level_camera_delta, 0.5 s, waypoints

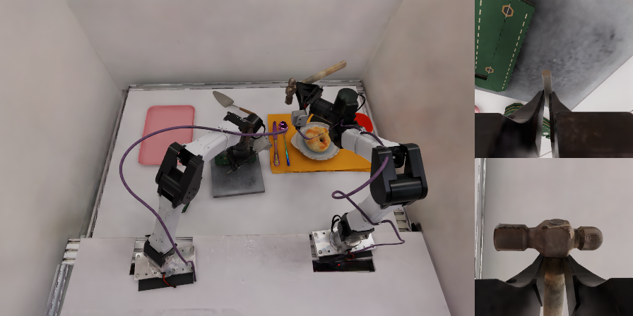R 195 672 651, -79 5 61, -2 -100 6, 20. L -23 878 451, 6 100 4, 54 0 -84, 8. Camera 954, -2 87 49, 100 2 0

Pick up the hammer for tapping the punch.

R501507498497499501480 L490528481491500515492
